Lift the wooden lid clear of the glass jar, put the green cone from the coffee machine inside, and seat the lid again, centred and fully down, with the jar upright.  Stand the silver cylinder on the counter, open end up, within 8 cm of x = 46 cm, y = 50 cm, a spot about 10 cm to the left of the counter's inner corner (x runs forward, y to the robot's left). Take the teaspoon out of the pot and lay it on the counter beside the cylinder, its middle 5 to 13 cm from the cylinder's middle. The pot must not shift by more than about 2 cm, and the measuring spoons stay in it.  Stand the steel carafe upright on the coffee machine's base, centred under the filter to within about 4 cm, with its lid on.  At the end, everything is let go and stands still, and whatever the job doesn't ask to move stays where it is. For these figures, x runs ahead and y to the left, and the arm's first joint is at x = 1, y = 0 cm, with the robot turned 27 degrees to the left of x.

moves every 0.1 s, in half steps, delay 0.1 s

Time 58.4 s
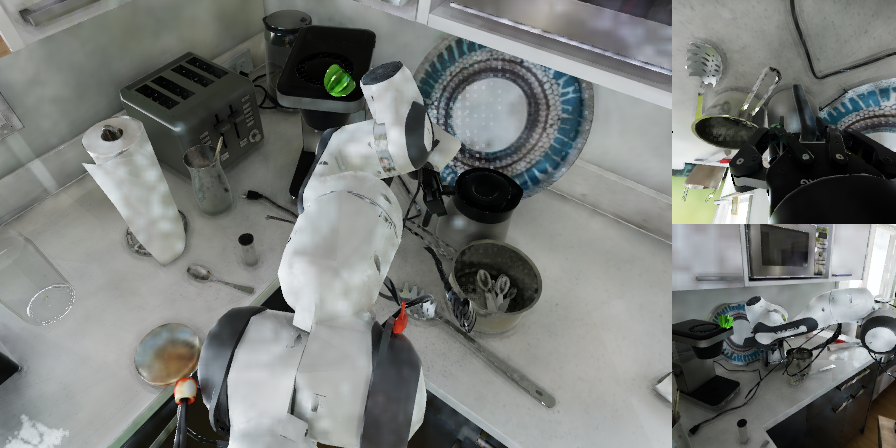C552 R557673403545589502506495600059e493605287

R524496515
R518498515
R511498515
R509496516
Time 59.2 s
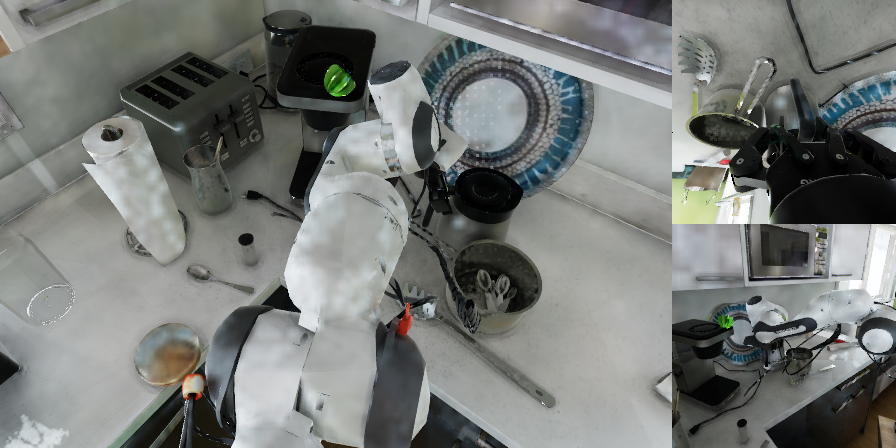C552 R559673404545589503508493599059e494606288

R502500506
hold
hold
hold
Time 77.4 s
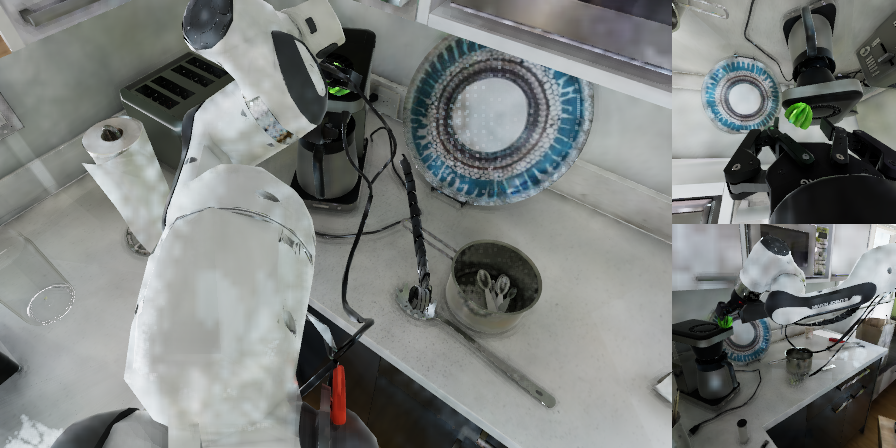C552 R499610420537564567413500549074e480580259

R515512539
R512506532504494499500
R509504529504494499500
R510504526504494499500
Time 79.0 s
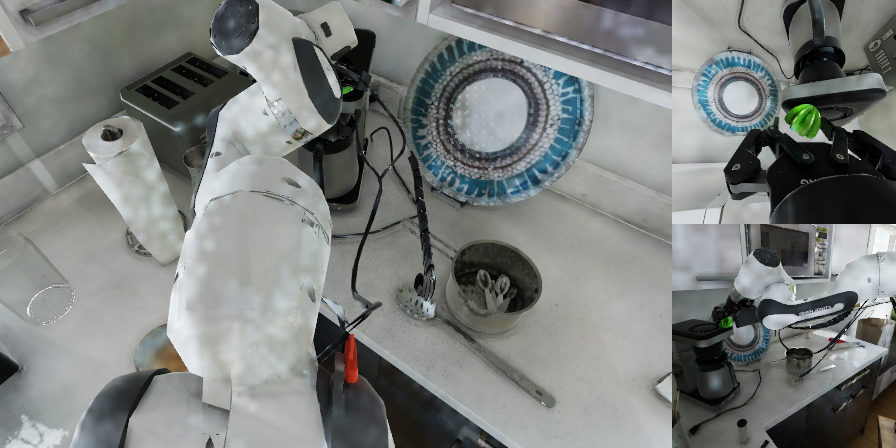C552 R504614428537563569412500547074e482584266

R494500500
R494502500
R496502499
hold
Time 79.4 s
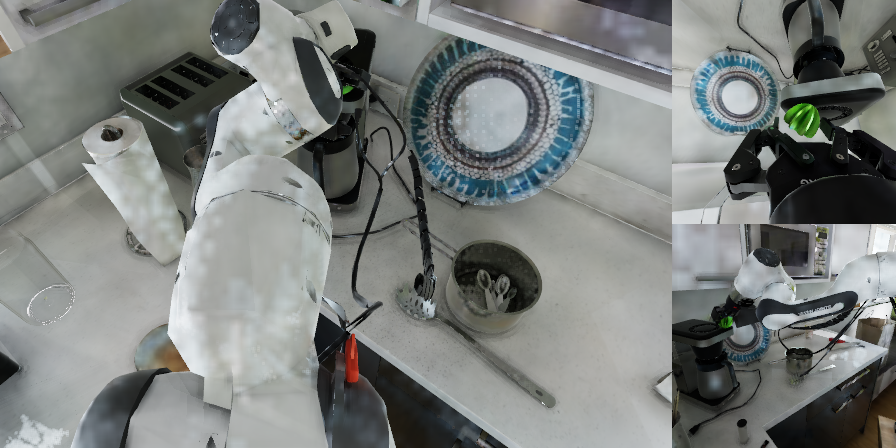C552 R503614428536563569412500547074e482585266

hold
hold
R499500498500500500460
R499500498500500500460
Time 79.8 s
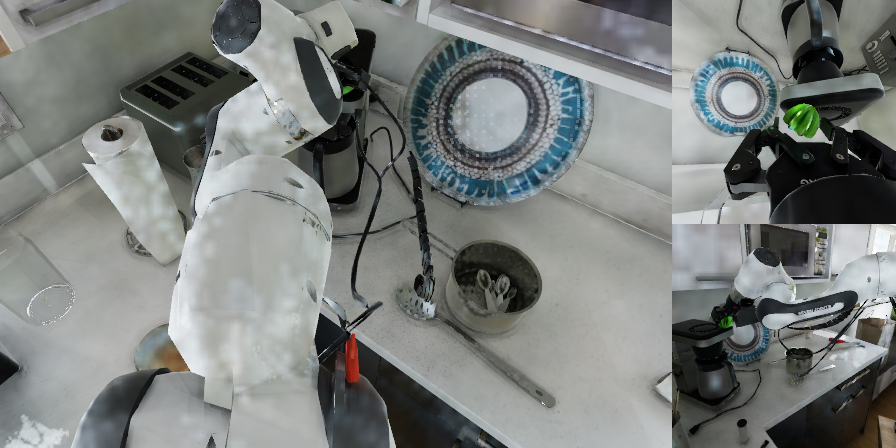C552 R503614428536563569412499547071e482585266

R499500498500500500460
R499500498500500500460
R499500498500500500460
R499498498500500500460
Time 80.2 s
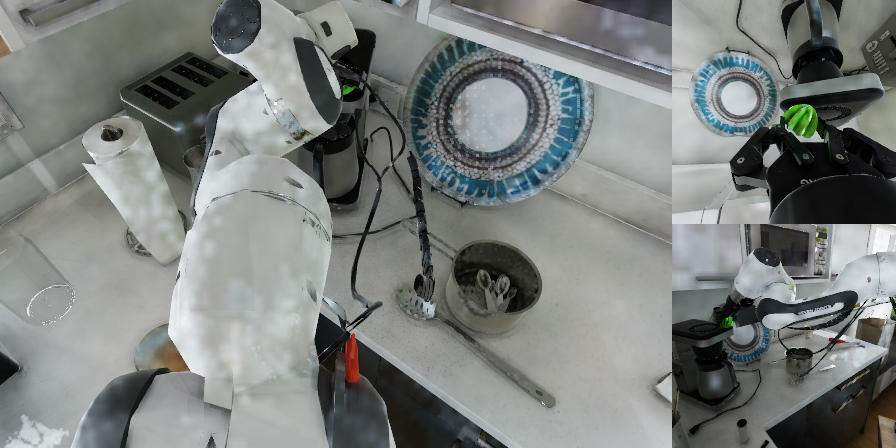C552 R503614428536563569412499547056e482584266

R487482473500498500460
R472466446498494501490
R460464421496490501490
R454472397494486500490
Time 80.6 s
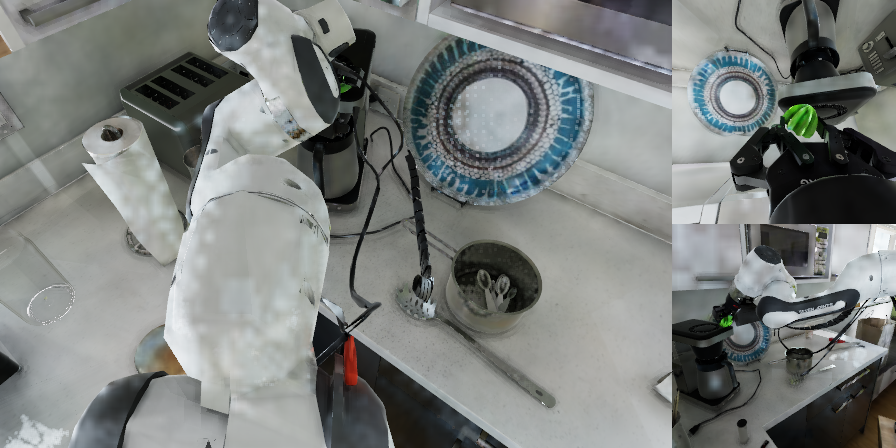C552 R500610426533563570410498544056e481583263

R454486384492484501490
R467498399494488500490
R459508406494486500490
R450514409496482499490
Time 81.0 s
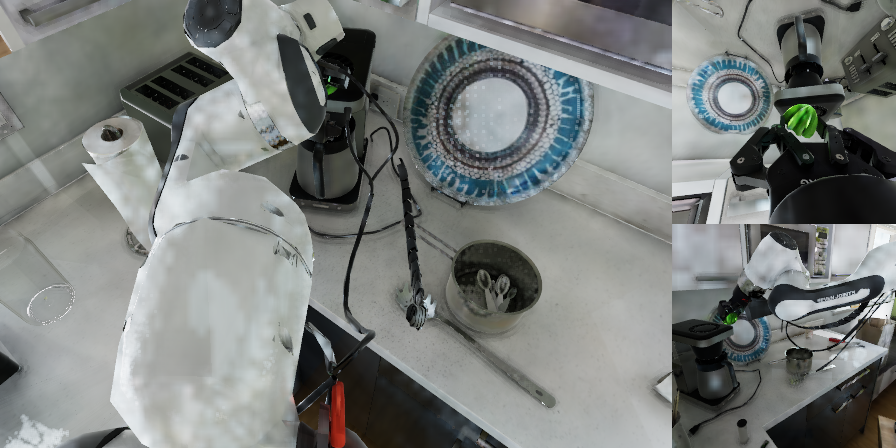C552 R493607415528565571407499537056e479578253

R437518409494476500490
R452516423496482499490
R444518432497480499490
R434522439497476499490
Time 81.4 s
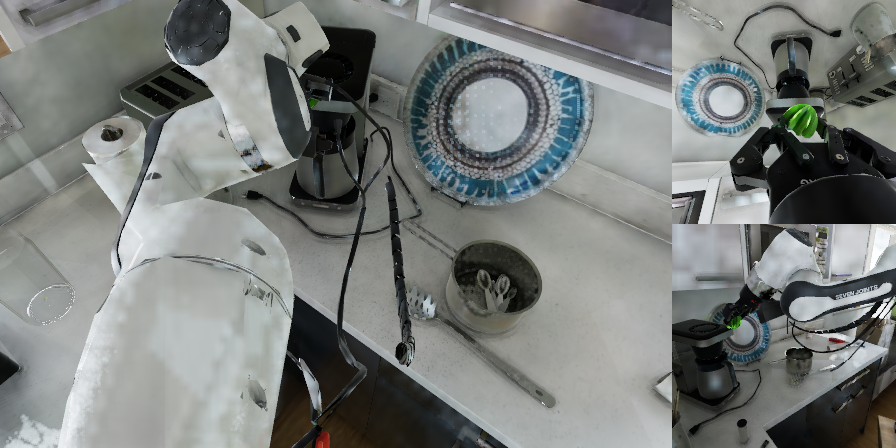C552 R485608408520567572404499528056e478575245

R419528444497472499490
R434524452497478499490
R433524454497476499490
R427524456497474499490
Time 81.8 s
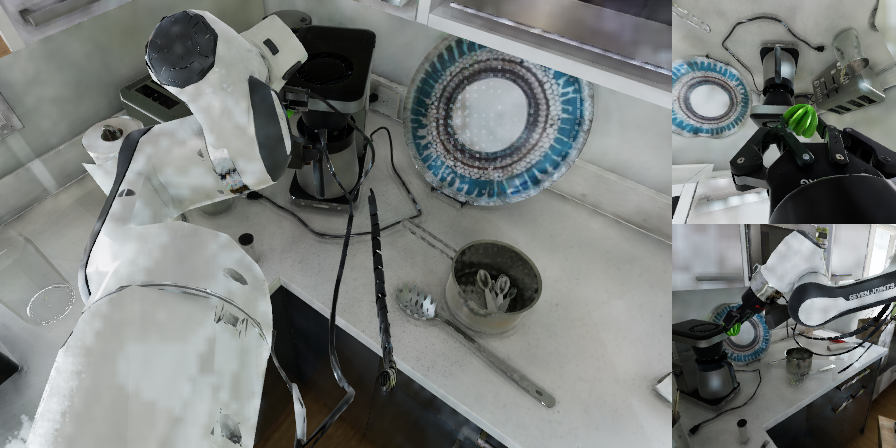C552 R473611403510568573401500514056e476574240

R417526457499470498490
R435522462500478500490
R435522460500478500490
R430522459499474498490
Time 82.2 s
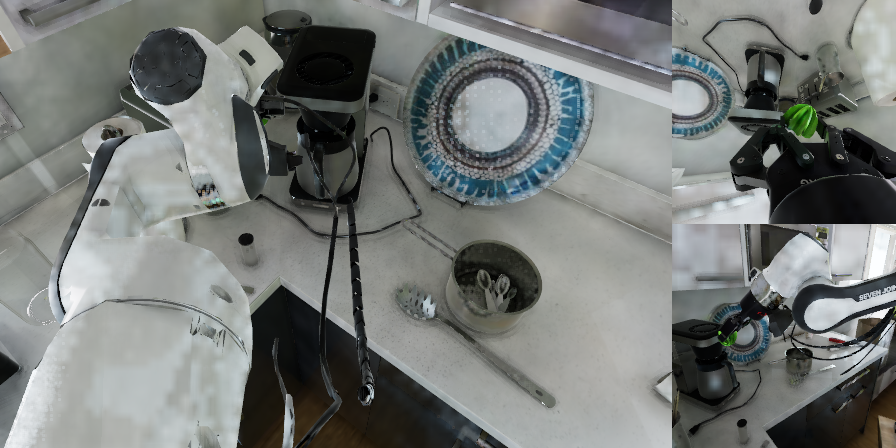C552 R461614400500568573400500500056e475574238

R419524457497470499490
R437520461499478498490
R437520461499478498490
R433522463499474498490
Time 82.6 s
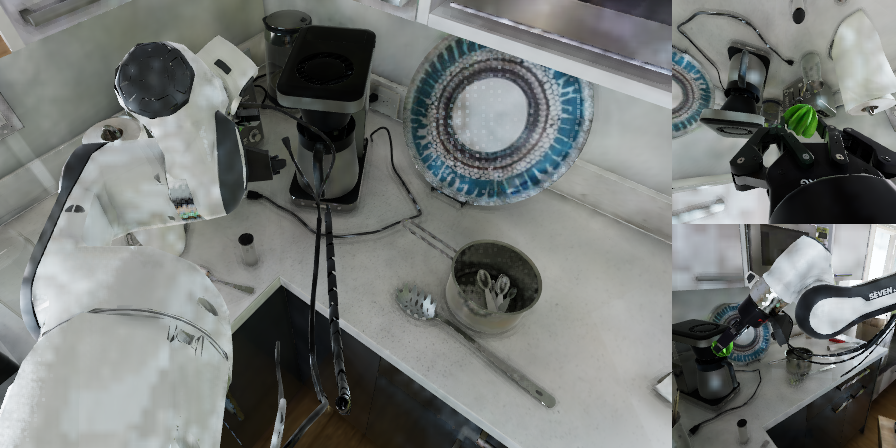C552 R450617397490569572401501486056e474573236

R422524460498470501490
R440520465500478500490
R438520465500478500490
R434522465499476498490
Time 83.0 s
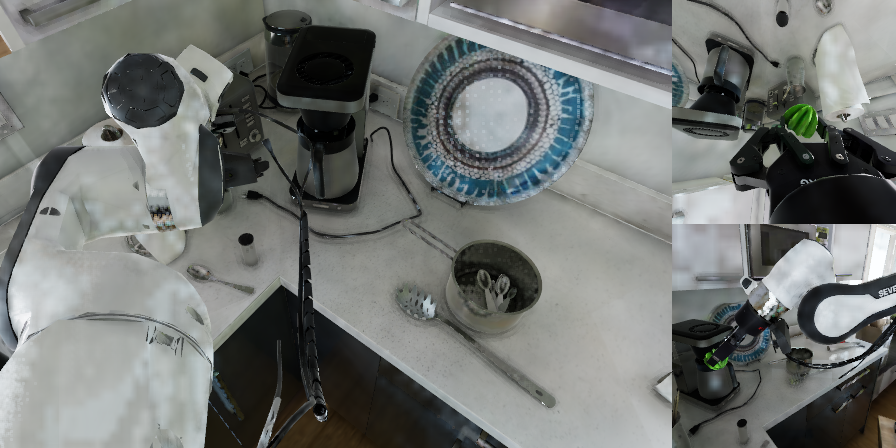C552 R438619394480570569404500472056e474573236

R423524464499472498490
R441520468500478500490
R440522471500476500490
R436524472497474499490
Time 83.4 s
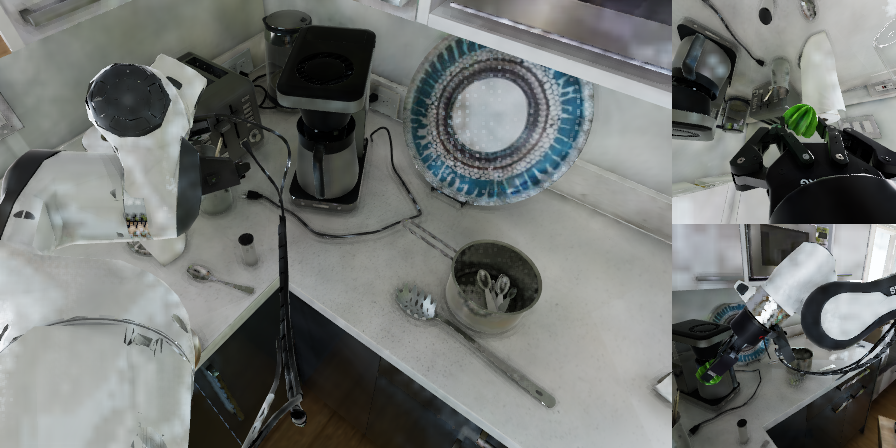C552 R426622391471570565409501459056e473573236

R424528472497472499490
R440524477497478499490
R436526477497476499490
R431526476496474499490
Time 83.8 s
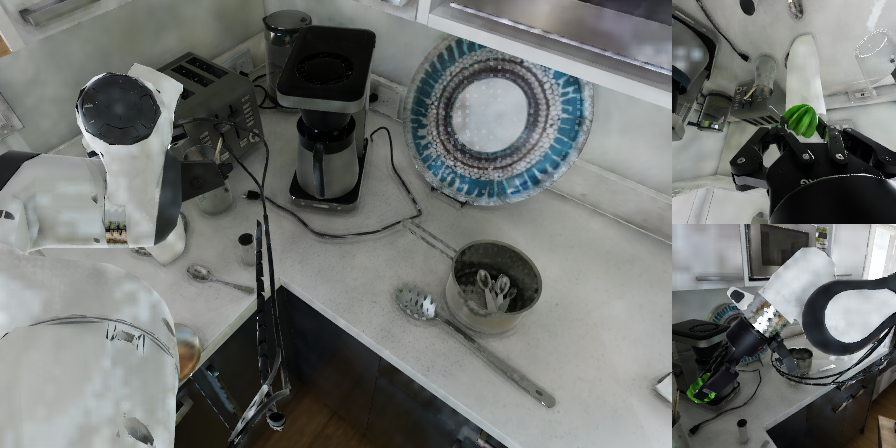C552 R416624388463570561415501448056e472574237

R418526474496470499490
R434522479496476499490
R431520480496476499490
R426520480495474497490
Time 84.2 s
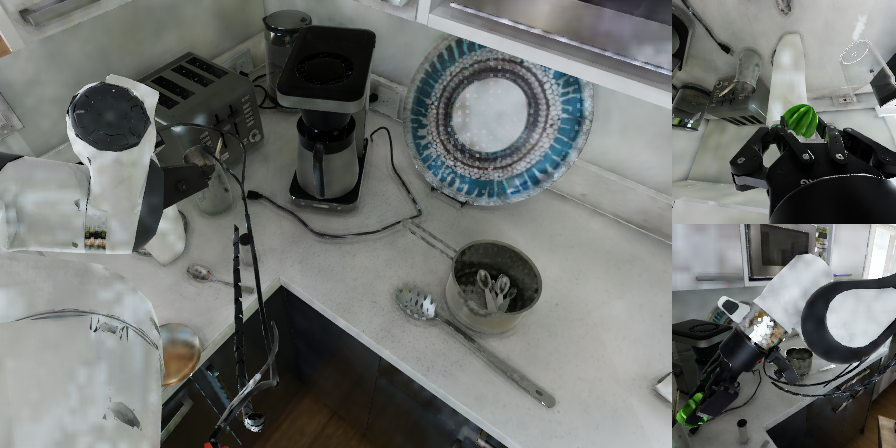C552 R405628384456571555422501437056e471574239

R414522475495470497490
R429518481496476499490
R426520480496476499490
R424522478496474499490
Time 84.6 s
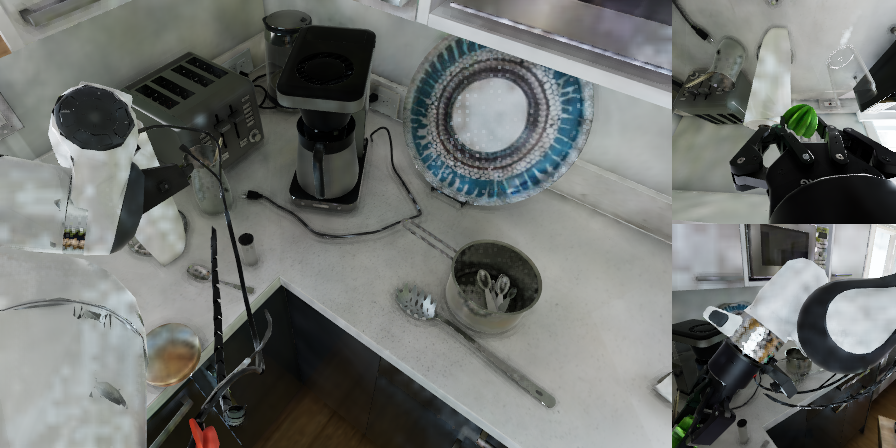C552 R394631381450571549431501427056e469575242

R414524473496470499490
R430518478496478499490
R430518478496478499490
R425520476496476499490
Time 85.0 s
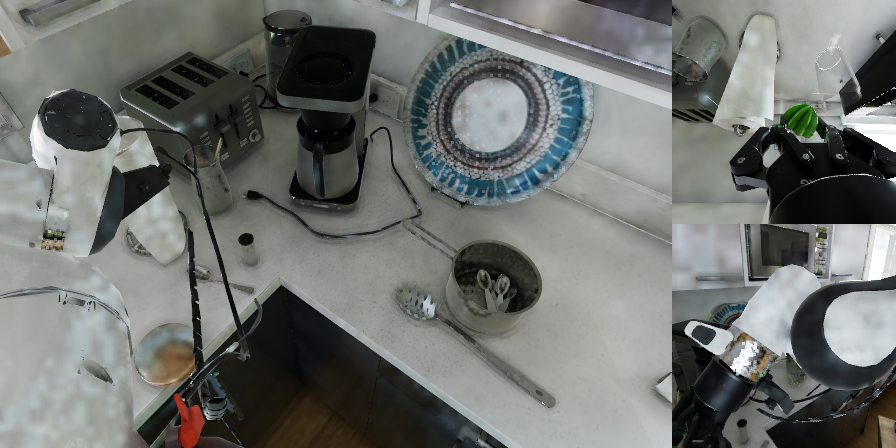C552 R383634378444572542441501419056e467576245

R415524471496472499490
R432520478496478499490
R429520477496478499490
R426522473495476497490
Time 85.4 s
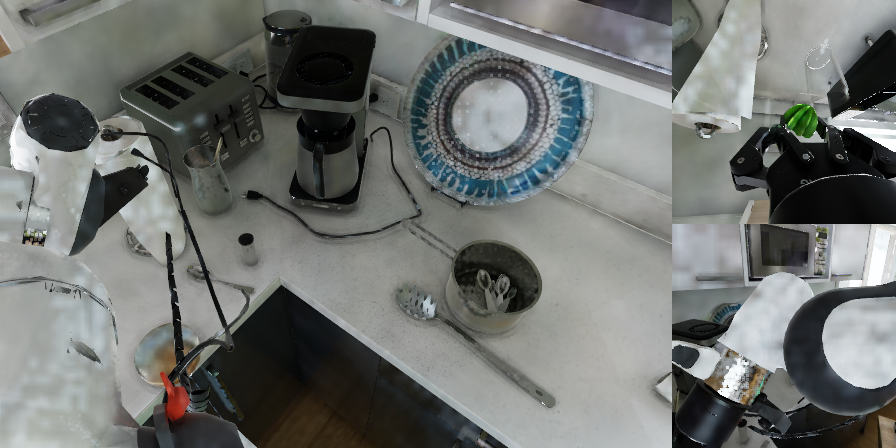C552 R372637374440572534451501413056e465577248

R416524468495474497490
R431518474496480499490
R429520475496478499490
R428522473497478499490
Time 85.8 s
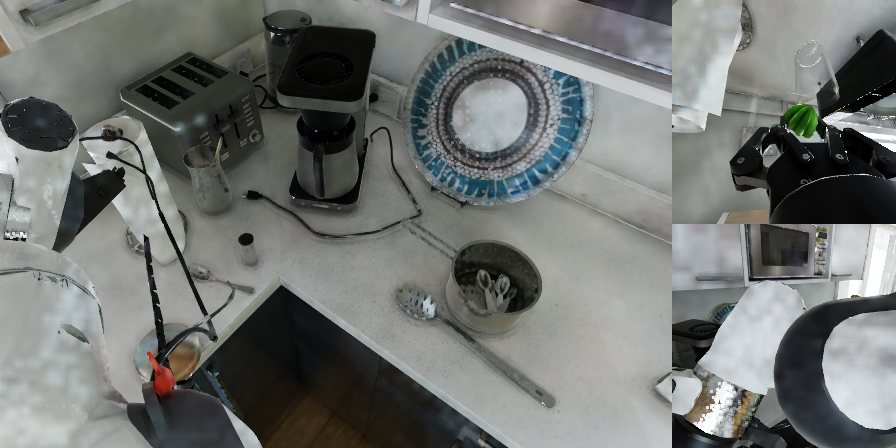C552 R363640370437573528460500408056e463579252

R428522471497478499490
R432522471497480499490
R441520475496482499490
R453516479495486497490
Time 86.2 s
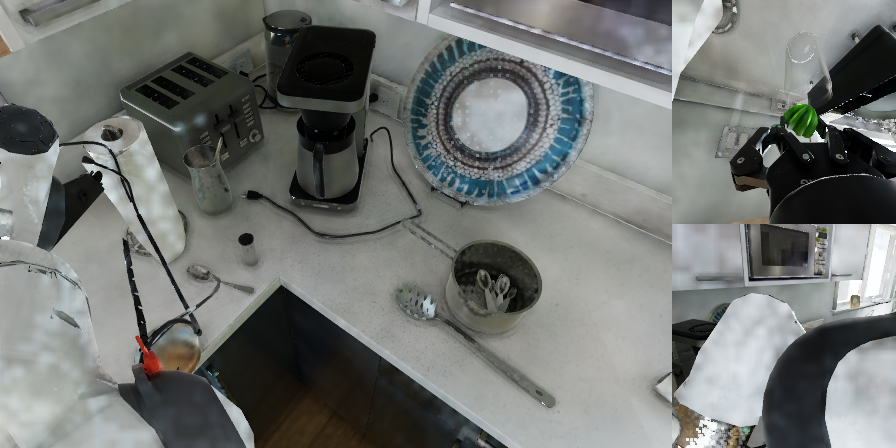C552 R352643366435573520471501404056e460581255

R462512485497488497490
R469510487497490497490
R473508488497492497490
R477510488497492497490
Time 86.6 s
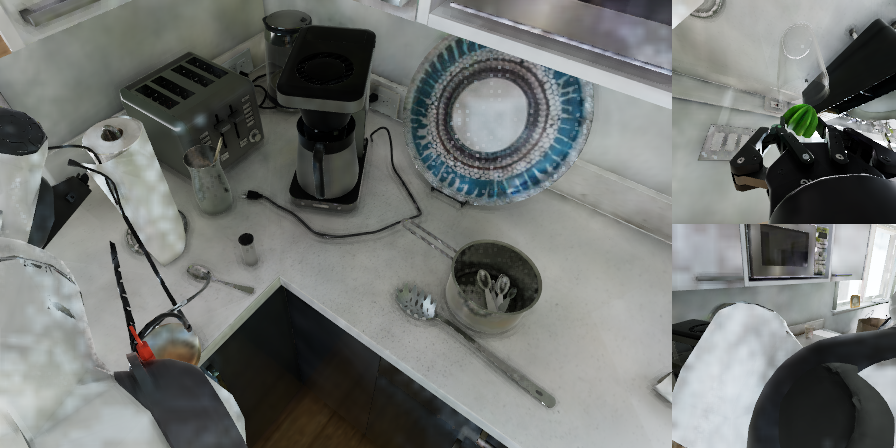C552 R347644364434573517475500403056e458582258

R479510488499492496490
R479510488499492496490
R481510487499494496490
R486508490499494496490
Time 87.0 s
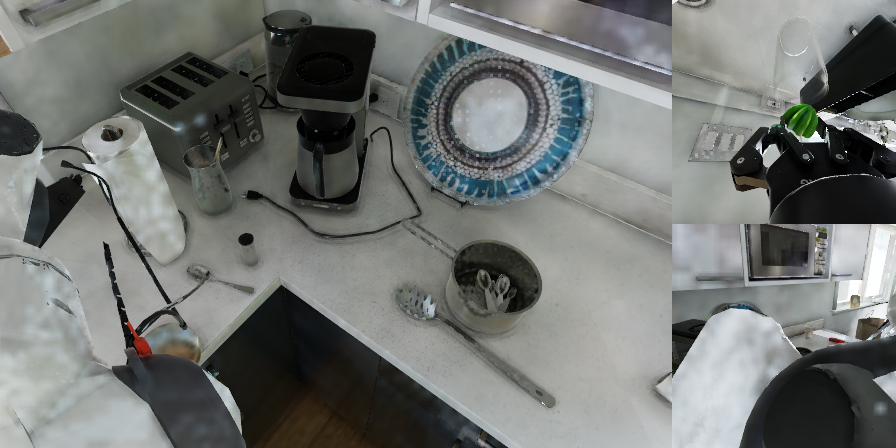C552 R344645363433573515478500403056e457583259

R491506492499496496490
R496506495
R498504494
R498504494
